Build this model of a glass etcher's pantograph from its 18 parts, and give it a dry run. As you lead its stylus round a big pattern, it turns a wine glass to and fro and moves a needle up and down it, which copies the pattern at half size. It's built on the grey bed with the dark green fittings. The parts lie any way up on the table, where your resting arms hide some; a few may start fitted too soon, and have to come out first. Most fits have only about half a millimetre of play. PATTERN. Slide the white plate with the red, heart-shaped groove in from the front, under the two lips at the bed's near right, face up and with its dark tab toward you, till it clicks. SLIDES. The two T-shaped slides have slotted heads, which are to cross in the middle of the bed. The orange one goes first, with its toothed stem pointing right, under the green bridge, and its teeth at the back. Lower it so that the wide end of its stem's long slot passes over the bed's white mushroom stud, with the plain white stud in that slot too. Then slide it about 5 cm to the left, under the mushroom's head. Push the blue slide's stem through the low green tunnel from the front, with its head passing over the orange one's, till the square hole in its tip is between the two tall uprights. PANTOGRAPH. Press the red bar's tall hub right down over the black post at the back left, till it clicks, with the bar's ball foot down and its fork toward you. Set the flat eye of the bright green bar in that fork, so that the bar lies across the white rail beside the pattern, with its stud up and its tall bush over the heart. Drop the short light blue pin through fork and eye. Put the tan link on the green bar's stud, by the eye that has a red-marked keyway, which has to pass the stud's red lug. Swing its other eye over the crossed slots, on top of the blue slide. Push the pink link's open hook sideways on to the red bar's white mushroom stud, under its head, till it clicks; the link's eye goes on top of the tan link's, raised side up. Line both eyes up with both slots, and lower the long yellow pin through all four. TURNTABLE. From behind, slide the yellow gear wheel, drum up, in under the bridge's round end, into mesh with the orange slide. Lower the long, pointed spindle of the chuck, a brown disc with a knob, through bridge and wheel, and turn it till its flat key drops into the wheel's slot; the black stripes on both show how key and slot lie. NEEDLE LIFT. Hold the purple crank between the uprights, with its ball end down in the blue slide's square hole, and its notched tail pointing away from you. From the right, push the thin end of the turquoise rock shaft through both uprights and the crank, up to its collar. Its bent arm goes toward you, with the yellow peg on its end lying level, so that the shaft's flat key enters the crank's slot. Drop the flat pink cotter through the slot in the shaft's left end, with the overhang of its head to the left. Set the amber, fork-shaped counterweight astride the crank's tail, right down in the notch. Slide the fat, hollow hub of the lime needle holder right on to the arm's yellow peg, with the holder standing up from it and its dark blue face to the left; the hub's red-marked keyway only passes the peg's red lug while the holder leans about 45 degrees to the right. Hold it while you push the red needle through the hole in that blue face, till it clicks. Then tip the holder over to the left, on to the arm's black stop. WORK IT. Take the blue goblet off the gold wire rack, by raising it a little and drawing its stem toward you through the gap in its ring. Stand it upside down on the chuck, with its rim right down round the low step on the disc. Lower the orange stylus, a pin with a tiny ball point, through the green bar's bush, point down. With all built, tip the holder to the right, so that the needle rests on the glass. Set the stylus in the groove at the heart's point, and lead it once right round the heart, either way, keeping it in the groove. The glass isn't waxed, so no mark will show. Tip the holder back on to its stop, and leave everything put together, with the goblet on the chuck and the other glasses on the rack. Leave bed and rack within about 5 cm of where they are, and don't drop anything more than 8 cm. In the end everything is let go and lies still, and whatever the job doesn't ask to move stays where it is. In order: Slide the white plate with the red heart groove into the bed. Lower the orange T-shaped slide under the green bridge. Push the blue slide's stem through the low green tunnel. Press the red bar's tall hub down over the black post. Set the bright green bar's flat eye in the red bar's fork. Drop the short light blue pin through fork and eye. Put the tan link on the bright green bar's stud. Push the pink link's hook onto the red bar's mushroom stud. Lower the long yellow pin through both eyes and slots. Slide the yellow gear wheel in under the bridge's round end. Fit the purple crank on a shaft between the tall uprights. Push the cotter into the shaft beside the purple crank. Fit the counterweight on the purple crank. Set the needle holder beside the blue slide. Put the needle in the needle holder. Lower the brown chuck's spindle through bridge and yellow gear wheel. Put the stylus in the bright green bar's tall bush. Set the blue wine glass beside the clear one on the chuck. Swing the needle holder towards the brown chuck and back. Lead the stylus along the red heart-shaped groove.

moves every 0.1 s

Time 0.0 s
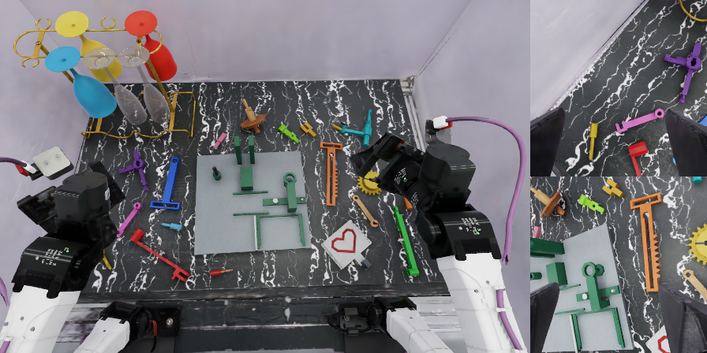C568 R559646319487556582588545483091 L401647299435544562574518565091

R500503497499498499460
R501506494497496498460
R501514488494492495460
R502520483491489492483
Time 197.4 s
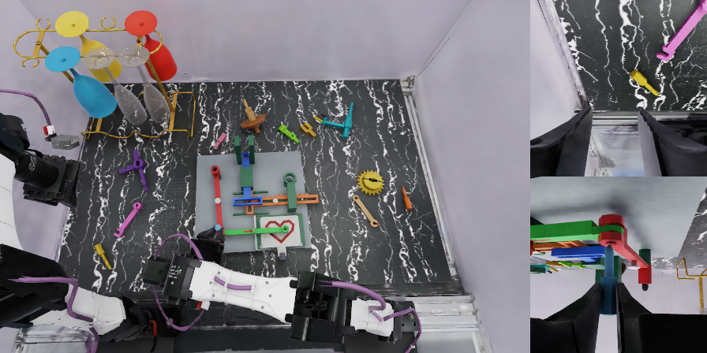C568 R470690285511586550402501520015 L379672302496600507600504492042

R498508499
R498507499
R498505499
R498503499
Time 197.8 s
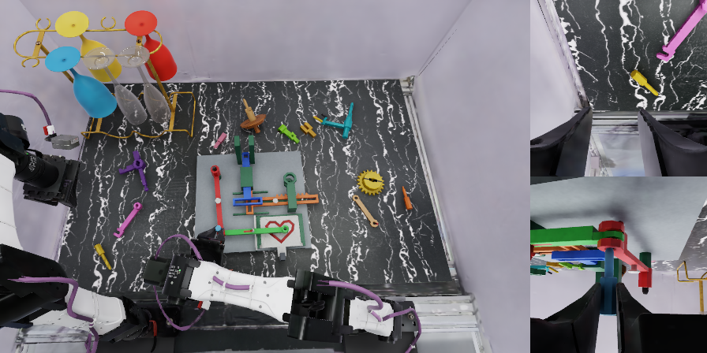C568 R470691285512586550402502520015 L379672302496600507600504492042

R498503499
R498503499
R498503499
R498503499
R499502499
hold
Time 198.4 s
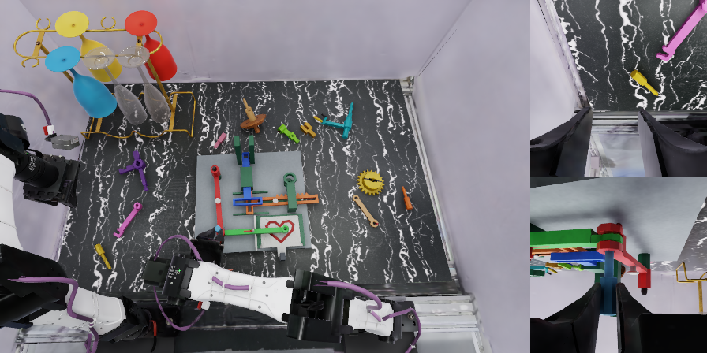C568 R470692285512586550402502520015 L379672302496600507600504492042

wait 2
R500502499
R500503499
R500505499499500499490
R500507499
R500509499
R500508499
R500508499
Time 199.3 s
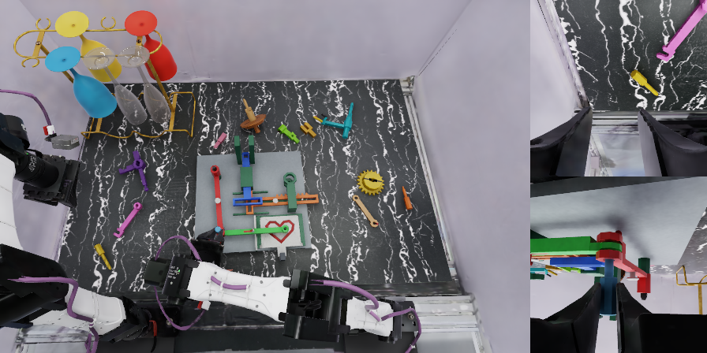C568 R470694285512586549402502520015 L379672302496600507600504492042

R501509499499500501490
R501510499
R501510499499501502490
R500507500
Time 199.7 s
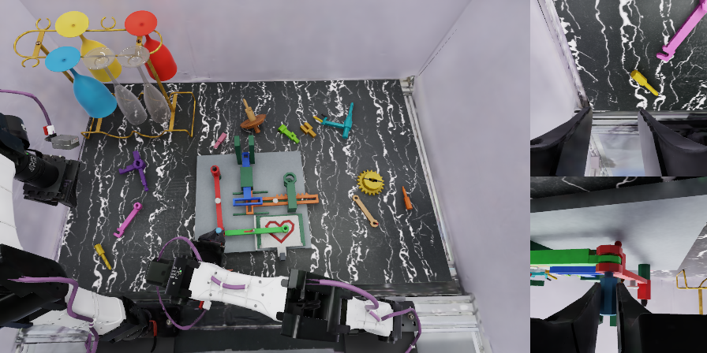C568 R470697285512586549402502520015 L379672302496600507600504492042

R500505500
R500503500
hold
hold
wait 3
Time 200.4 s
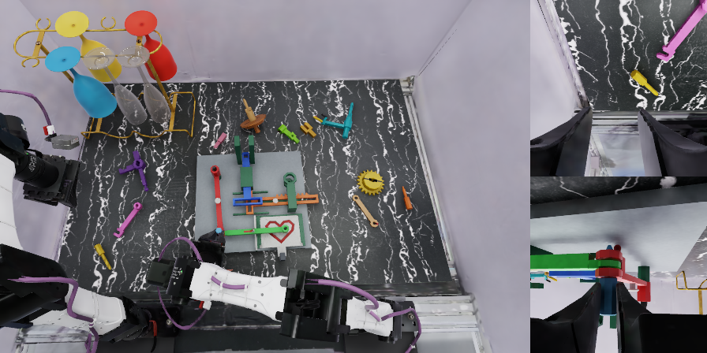C568 R470698285511586549402501520015 L379672302496600507600504492042

hold
hold
hold
hold
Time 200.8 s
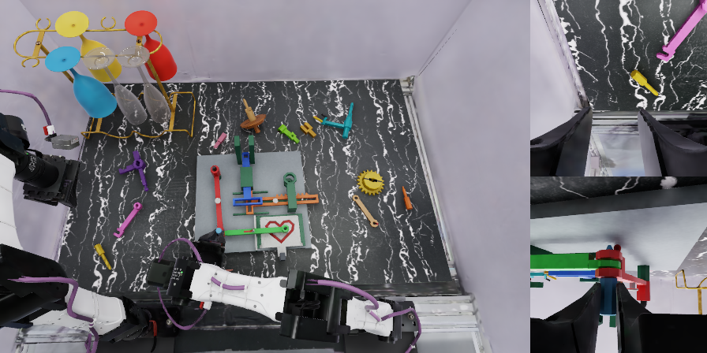C568 R470698285511586550402501520015 L379672302496600507600504492042

R500501498
R500501498498500501530
R500501498498500501530
R500496498499500502527
R498484501502500503500
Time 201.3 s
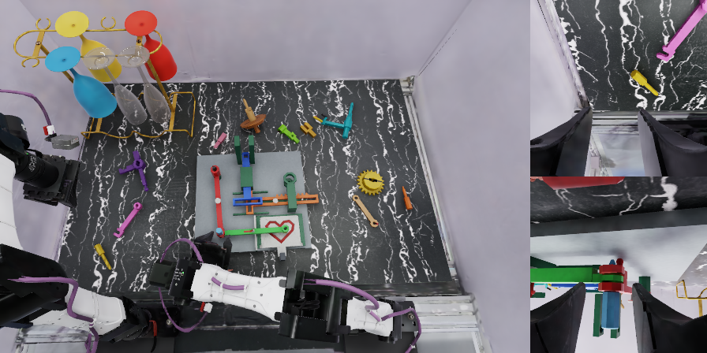C568 R470701283511588546402502520043 L379672302496600507600504492042

R498474503504500505500
R498467504505500506500
R498463504505500507500
R497461504505500508500
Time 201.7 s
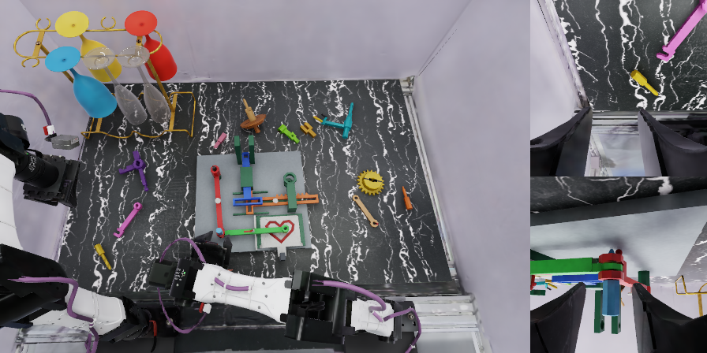C568 R470697283508588546402498520043 L379672302496600507600504492042

R498469505505500506500
R500477505505500503500
R500483505504500502500
R501485505504500501500
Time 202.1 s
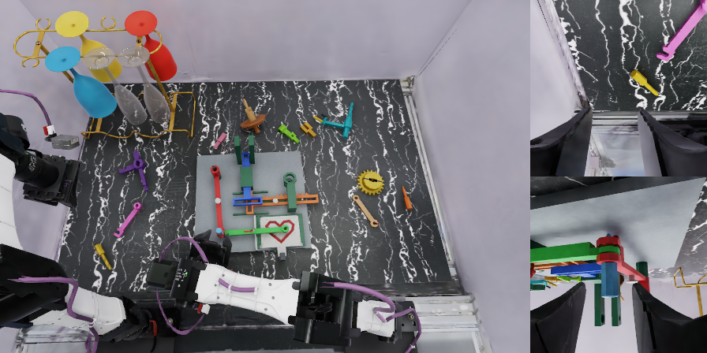C568 R469694283505588546402496520043 L379672302496600507600504492042

R501485505504500501500
R500485505504500501500
R500485505504500501500
R500486505504500501500
R499488504504500501500
R500492503
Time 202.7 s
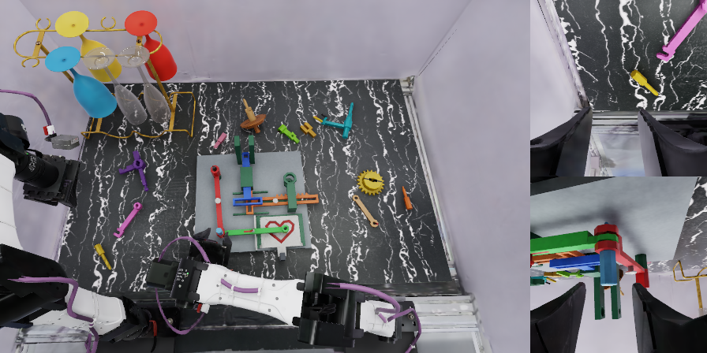C568 R469691284504587548402494520043 L379672302496600507600504492042

R500496502
R499499501
hold
hold
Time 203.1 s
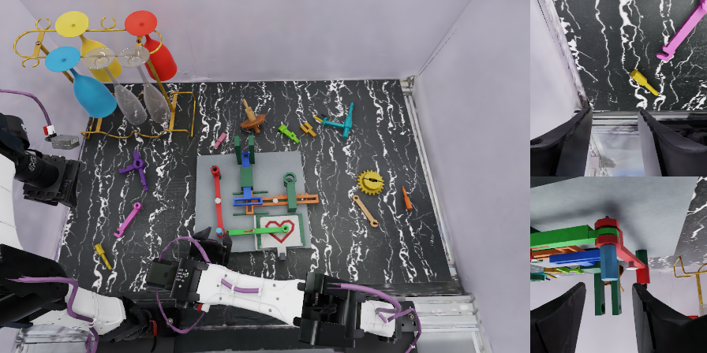C568 R470690284504587550402494520043 L379672302496600507600504492042

hold
hold
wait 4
R500502500
R502495498499501500493
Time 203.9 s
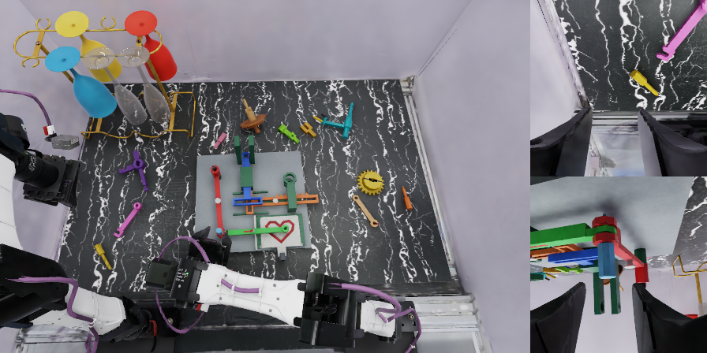C568 R469690284504587550402493520043 L379672302496600507600504492042

R504487495499501500493
R510472491499504501494
R517459487499506502500
R531445485499511504500
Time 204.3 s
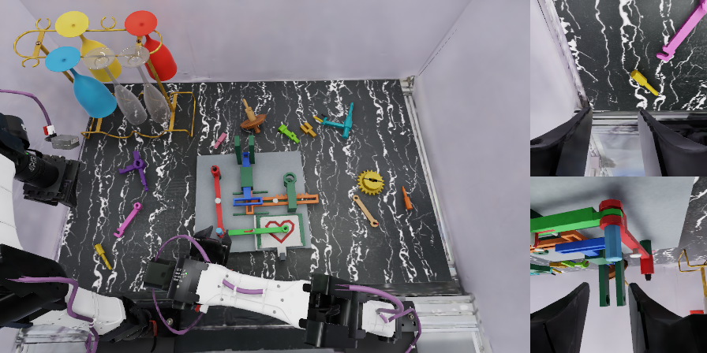C568 R472684284506587550403493523037 L379672302496600507600504492042

R542437484499514506500
R550447488498516506500
R552461492498516505500
R552476496497516503500
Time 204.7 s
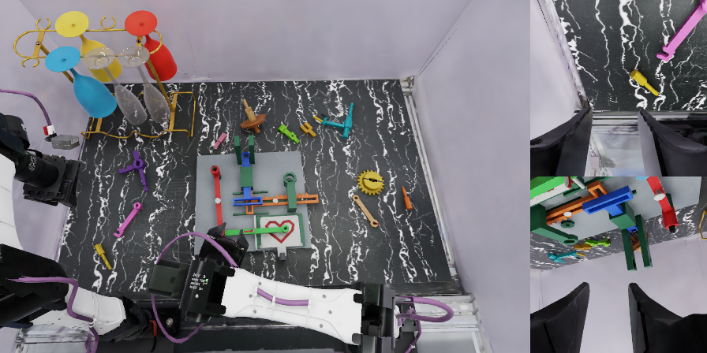C568 R483665281503586550408483535037 L379672302496600507600504492042

R541493496496512500500
R542499500496512500500
R543500501496513501500
R549498501496514502500
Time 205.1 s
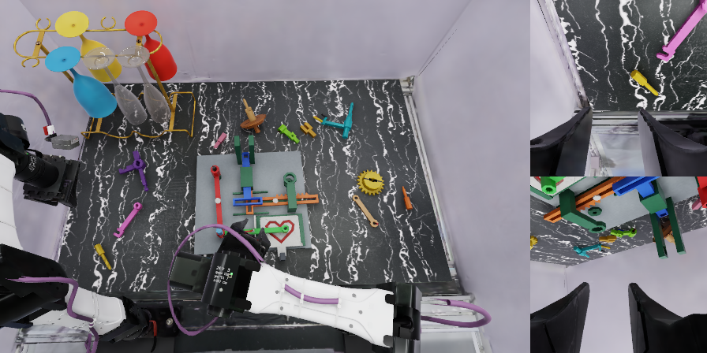C568 R495661282508587549413483545037 L379672302496600507600504492042

R538497500496511503500
R539498501496511503500
R540503501496511503500
R547506503495513503500
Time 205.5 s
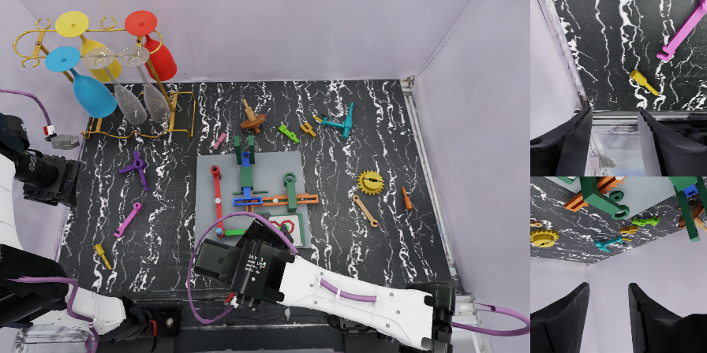C568 R507658284510588547419480555037 L379672302496600507600504492042

R537505502496511503500
R535504503496511504500
R536507503496512504500
R543510504495513503500
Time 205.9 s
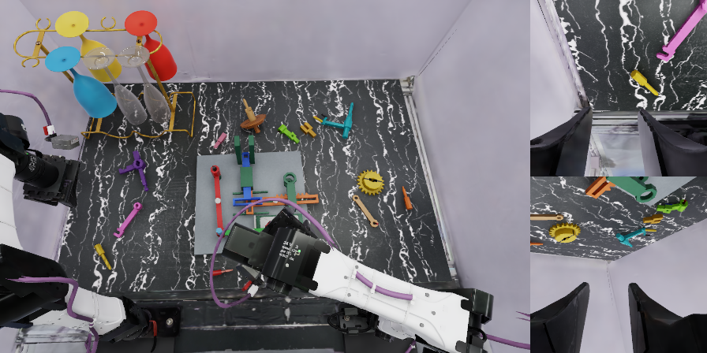C568 R519657287513589545427478564037 L379672302496600507600504492042

R535509503496511504500
R533508504497511505500
R532511504497512505500
R538514507496514506500
